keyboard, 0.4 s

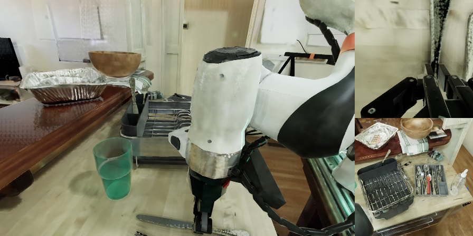R 63 355 237, -1 100 1, -14 1 -99, 12. Camera 374, 2 42 91, 100 -4 0

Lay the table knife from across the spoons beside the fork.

> x12
